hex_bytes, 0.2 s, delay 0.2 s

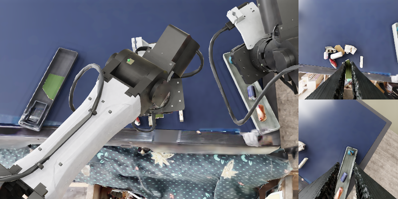R 148 751 524, -27 80 54, 84 -7 53, 35. L -22 774 446, 2 91 42, 100 -6 6, 15. Camera 940, -4 87 50, 100 5 0

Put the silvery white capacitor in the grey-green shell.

87570182689084169B89D85178F7F17EF81A843E22
